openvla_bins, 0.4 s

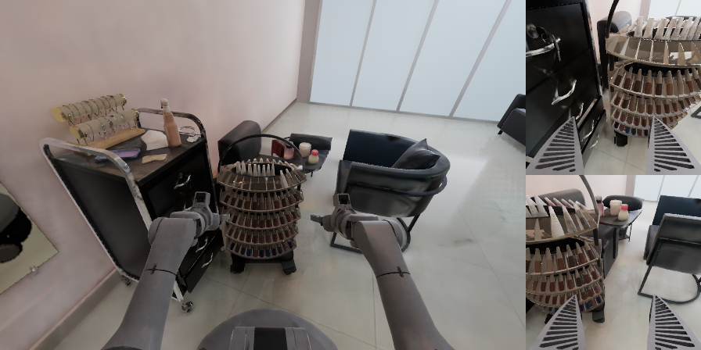R 265 174 873, 2 10 99, 100 -1 -2, 119. L -205 169 873, -1 10 99, 100 2 1, 119. Base. Camera 1314, 1 -83 -55

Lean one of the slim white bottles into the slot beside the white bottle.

128 128 128 128 128 128 252 128 128 128 128 128 128 253 144 129 129
